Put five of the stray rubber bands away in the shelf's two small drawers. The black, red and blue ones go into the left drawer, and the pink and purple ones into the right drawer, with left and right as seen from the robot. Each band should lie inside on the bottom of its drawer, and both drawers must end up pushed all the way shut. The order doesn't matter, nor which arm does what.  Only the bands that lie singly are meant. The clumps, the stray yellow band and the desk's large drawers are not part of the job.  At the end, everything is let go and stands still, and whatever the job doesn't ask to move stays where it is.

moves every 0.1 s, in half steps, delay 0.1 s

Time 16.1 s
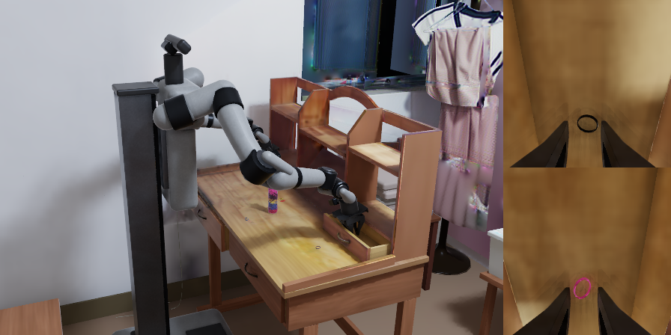C519 R587701645523597509590475537020e506620593 L523701804524597509411526463023e432625764

hold
hold
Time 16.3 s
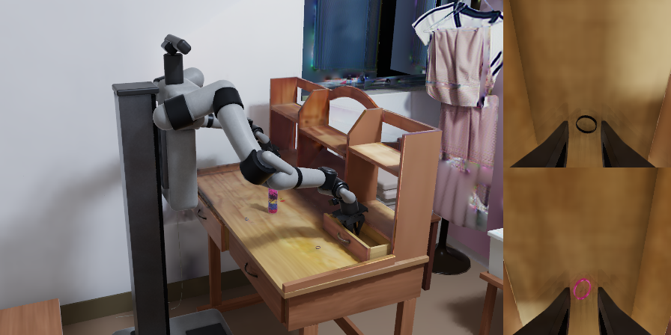C519 R587701645523597510590475537020e506620593 L523701804524597509411525463023e432625764

L502496501
hold
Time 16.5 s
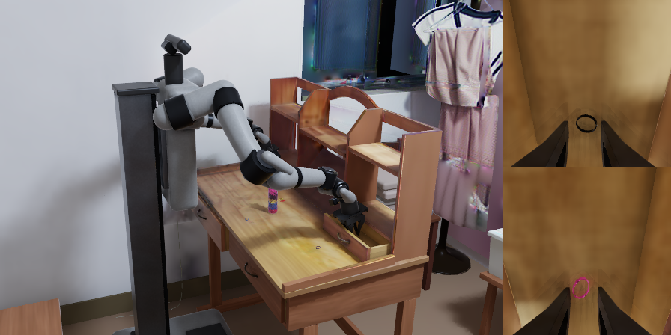C519 R588701645523597510589475537020e506620593 L523701804524597509411526463023e431625764

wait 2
R496486500 L496486498
R493474497 L494472498
R480444490 L489440480
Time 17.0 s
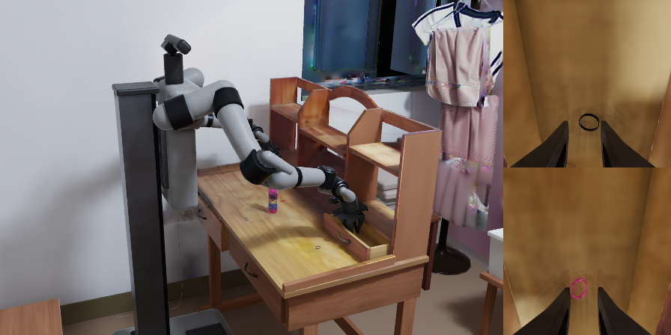C519 R587698647524596511589474538020e506619591 L524698804525596509411527464023e430624765

R473422476 L481418466
R454424466495502507513 L488418430501500503511
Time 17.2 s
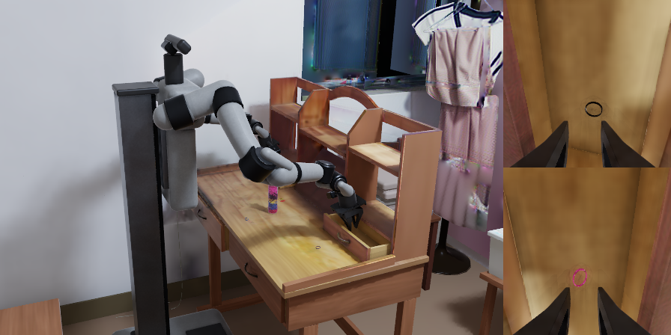C519 R585693646524596511589474538020e505616589 L523692801526596510411528464023e427621766

R439440453493502512513 L493426406501500503511
R417484440488502519508 L502448380498502504507
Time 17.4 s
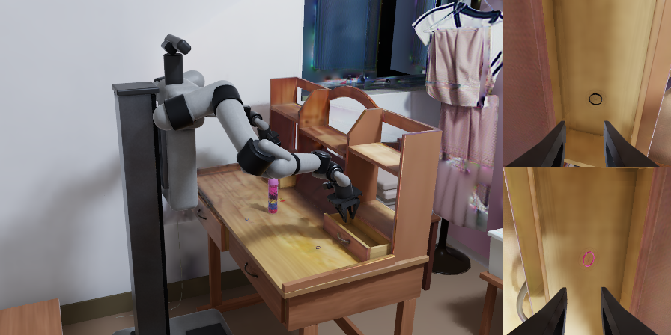C519 R580685644521597511589476538028e504609584 L523681795526596512412529463030e423617768

R402518434486502524500 L505464372498500506500
R396554438487504527500 L510480370495500507500
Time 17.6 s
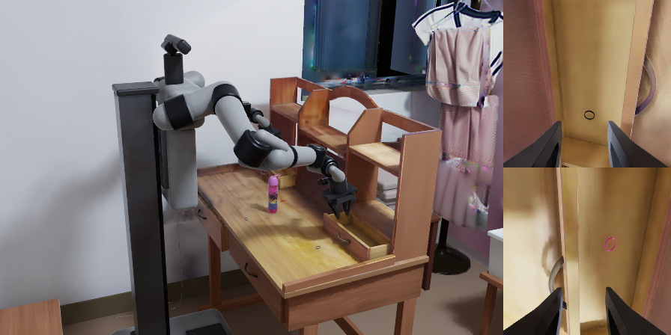C519 R573682639517598508590482539032e502602579 L523677782525596511411527463033e422615769

R404568443488504525500 L522484367494500504500
R436564461491502518500 L524506367489496506500
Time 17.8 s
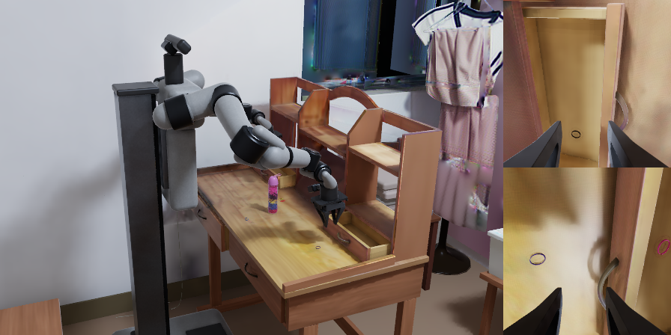C519 R563688634508600504592492539032e500600577 L524676769522597510410525463033e424617768

R462560476495502513500 L523524365483496510500
R486544488498502506500 L523542371479494513500
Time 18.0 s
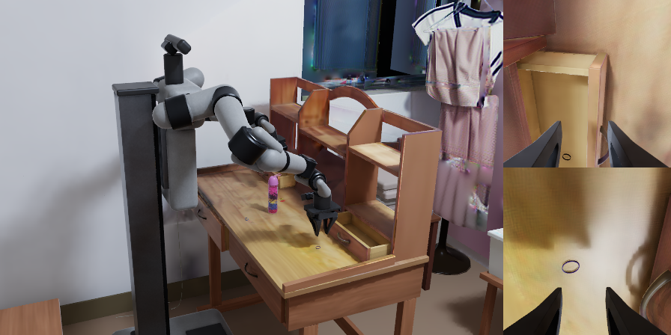C519 R558694631502600501592497538032e499601577 L526678755520598506410520461033e429621765

R488534497 L523554382477492514500e571534464
R493518501 L519562391479494513500e564530461
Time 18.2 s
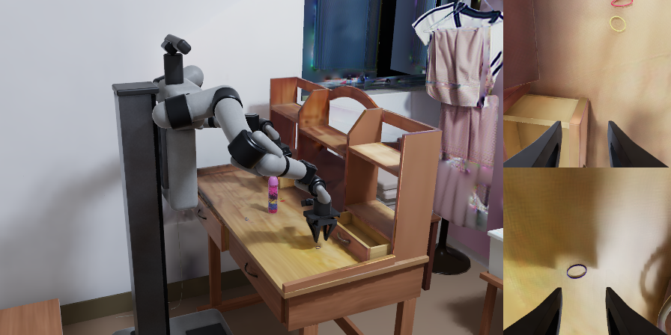C519 R557698629501600500593499538032e499603577 L528683743514599500410513458033e436626761

R494510500 L521560403483496510500
R494506498 L516554424488496508500
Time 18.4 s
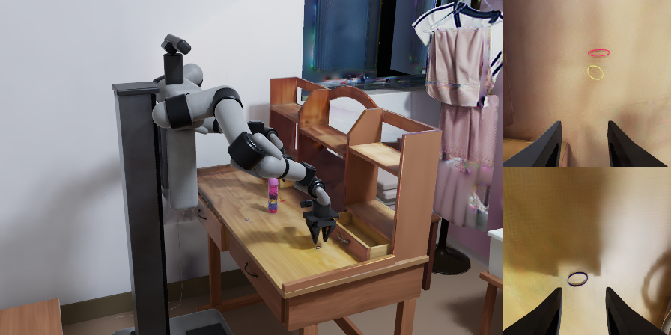C519 R557699630501600500593499538032e499604577 L530690732509599493410505456033e442629757

R494504498 L510552444491498505500
R494504498 L502540468
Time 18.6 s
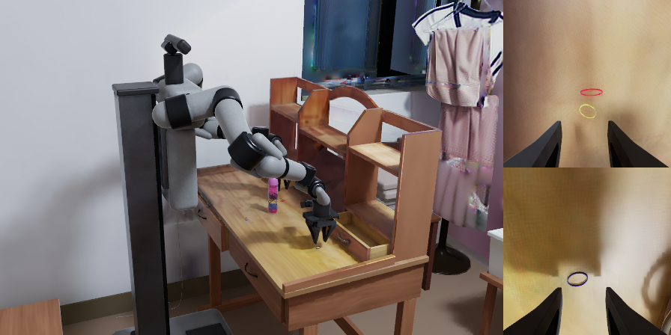C519 R557699630501600500593499538032e499604577 L532694726508599489411502455033e445633753

R494504498 L497532486
R496504498 L498516495e504498500
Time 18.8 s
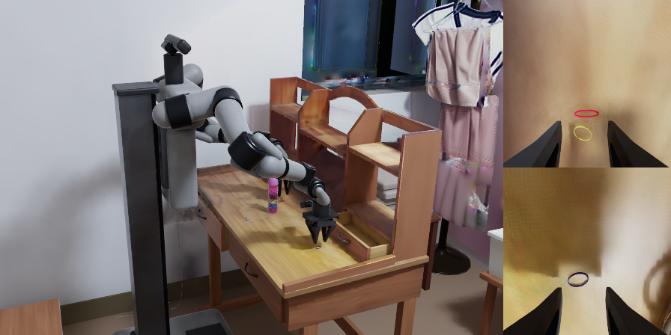C519 R556699630500600500593500538032e499604577 L532698724507599488411501454033e446635751

L498508495e506494502
L495502496
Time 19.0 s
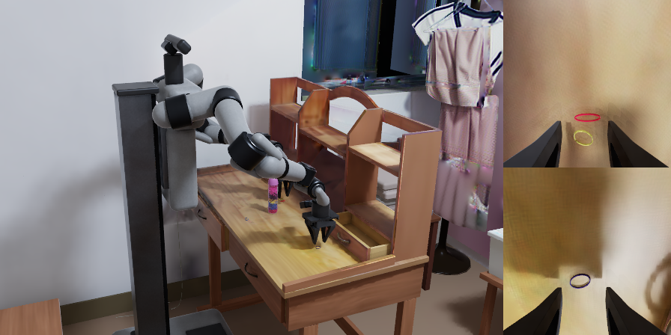C519 R556700630500600500593500538032e499604577 L532699723508599488411501454033e446635751

hold
L496502498
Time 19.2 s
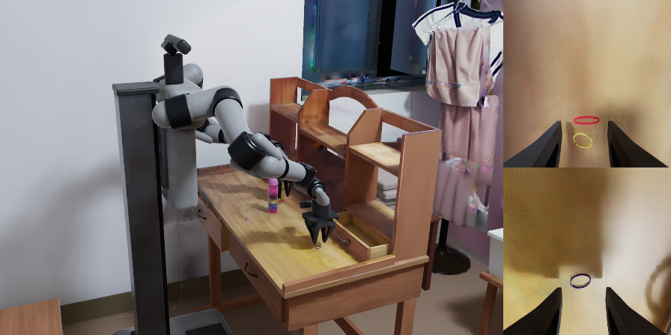C519 R556700630500600500593500538032e499604577 L532699723508599488411502455033e446634751

L497502497
hold
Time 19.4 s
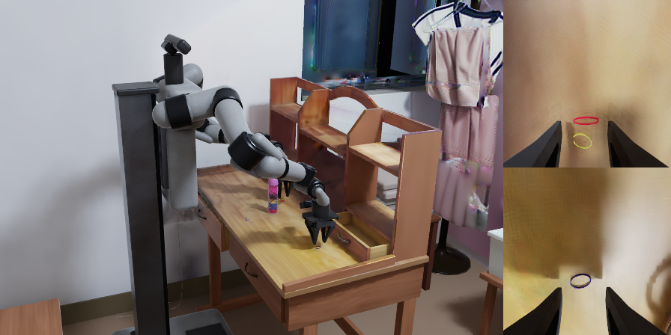C519 R556700630500600500593500538032e499604577 L532699723508599488411501455033e446634751

hold
hold
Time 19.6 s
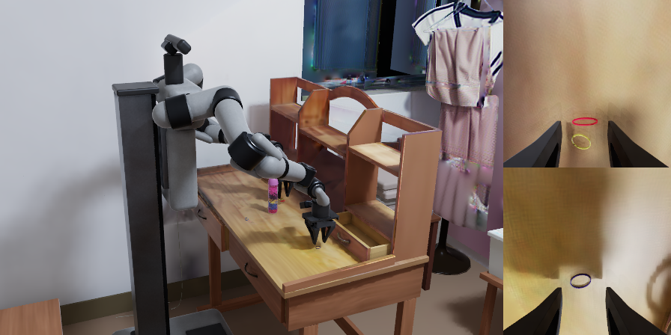C519 R556700630500600500593500538032e499604577 L532699723507599488411501455033e446634751

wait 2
R497508501 L499508502500500500505
R496514500 L498514504500500500505
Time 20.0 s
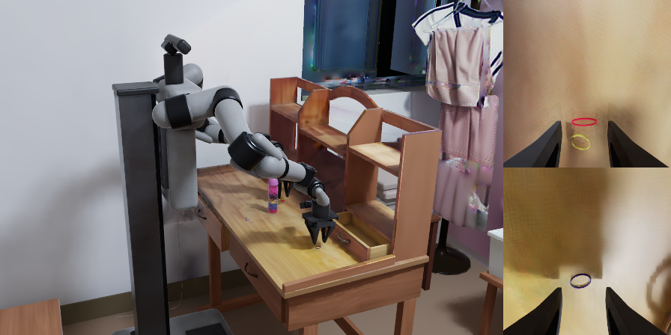C519 R556700630500600500593500538032e499605577 L532700723507599488411501455034e446634751

R494516500 L498516504
R497512501 L498514499
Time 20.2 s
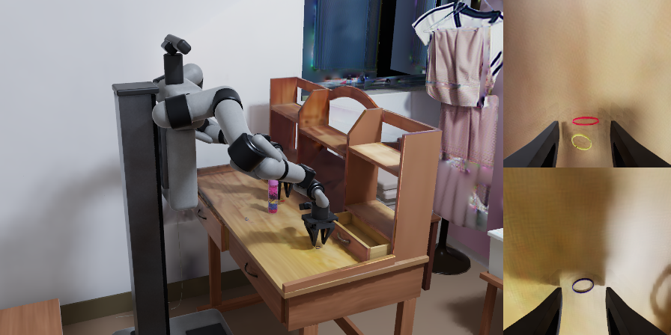C519 R555701629500600500593500538032e499605577 L532701723507599489411501454037e446635751

R501508503 L500510500
R501508503 L503508499
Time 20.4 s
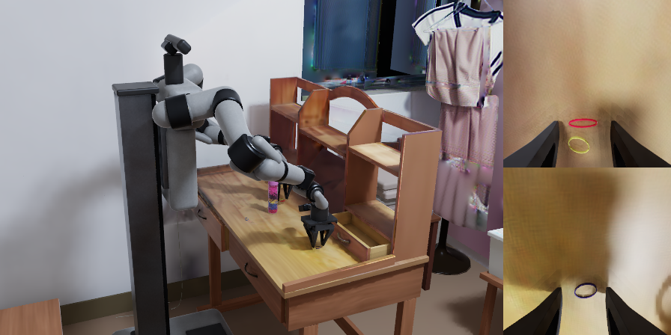C519 R555703629500600500593500538032e499606578 L531703724507599489411501454037e446635751

R502508501 L503506499
R500506500 L503506499
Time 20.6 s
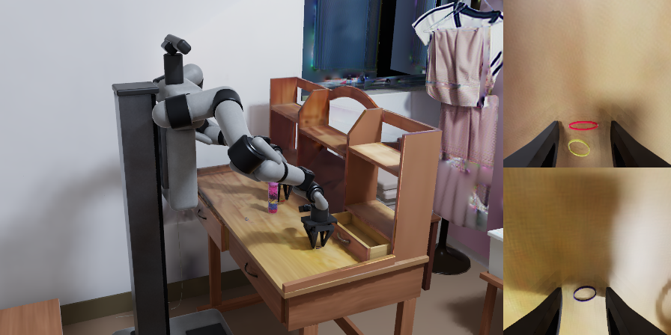C519 R555703629500600500593500537032e499607578 L531703724507599489411501454037e446635751

R501502503500498500479 L503504499498500499479
R501502503500498500479 L501502498500500500478
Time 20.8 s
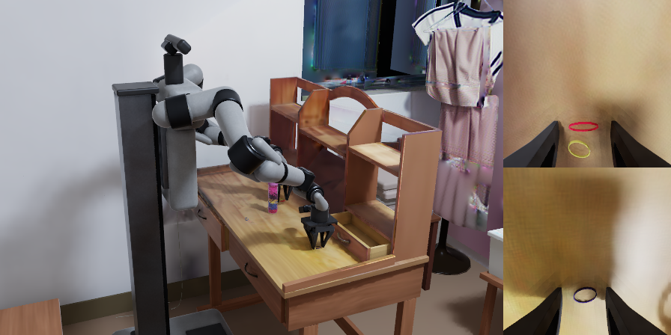C519 R555704629500600500593500538028e499607578 L531704724507599489411501454033e446635750

R497502501500500500477 L497502497499500502473
R497500501500500500484 L498500499498500499480
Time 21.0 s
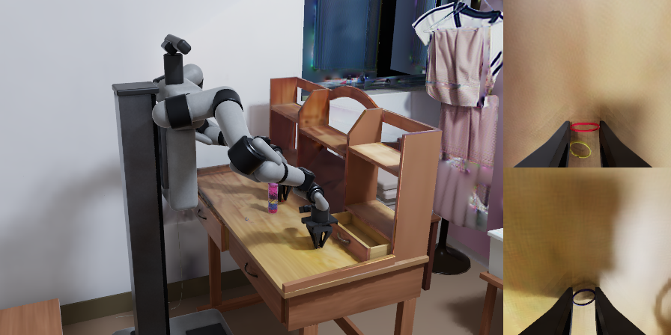C519 R556704630501600500593500538016e499607578 L531704724507599489411501454021e446635750

R497500501499500502484 L501502498498500499480
R496502498499500502484 L499500497500500500480
